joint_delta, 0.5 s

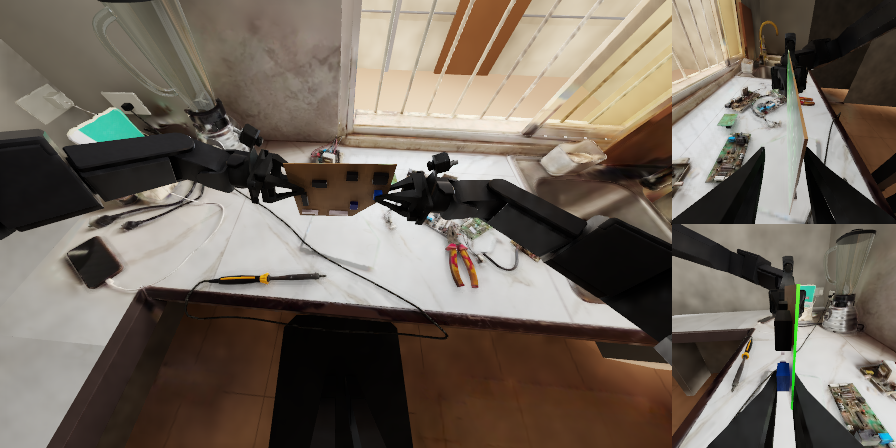R joints -34 44 53 -93 -53 50 -3, 475 -69 170, 5 100 -2, 100 -5 -7, 13. L joints 67 -51 -91 89 58 -50 14, 495 103 186, -6 -98 -19, -100 4 7, 38. Torso joints 13. Base. Camera 218 24 492, 50 0 -87, 1 -100 0

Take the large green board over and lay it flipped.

R500500500500500500500487 L500499500500493471514515
